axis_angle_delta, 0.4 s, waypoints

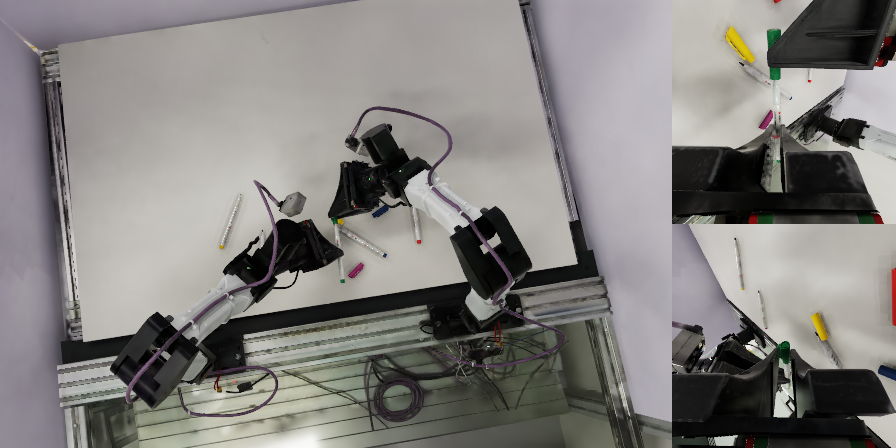R 270 -39 75, 2 74 -67, -3 -67 -74, 14. L 184 -23 77, 29 -71 -64, -2 -67 74, 9. Camera 15 5 1390, 17 -3 -99, -16 -99 0

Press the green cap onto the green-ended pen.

right position: -1.7 1.1 0.0; rotation: 0.02 0.35 0.94 3.8; gripper: 0.0
left position: 2.0 0.9 0.2; rotation: -0.04 -0.20 0.98 3.5; gripper: 0.0
